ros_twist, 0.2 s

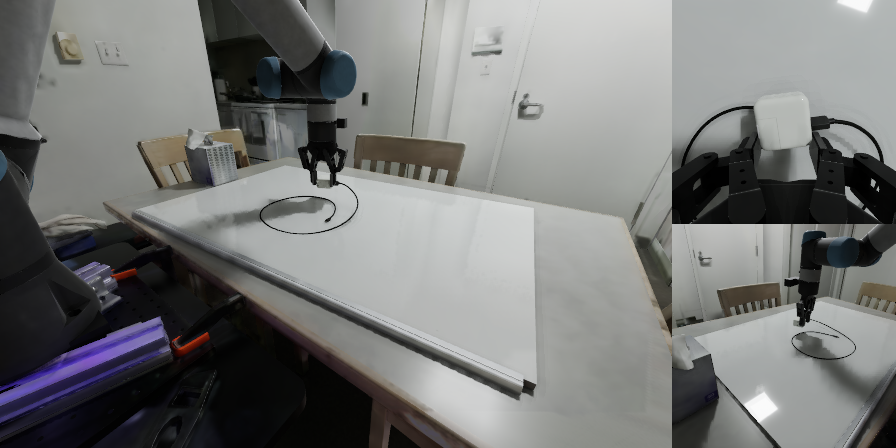R 609 33 71, 0 0 -100, 32 -95 0, 42. Camera 38 -443 296, 72 54 -44, 60 -80 -1

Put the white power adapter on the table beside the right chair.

twist: {linear: {x: -0.034, y: -0.277, z: -0.001}, angular: {x: 0.00, y: 0.01, z: -0.73}}
gripper: {position: 0.002}
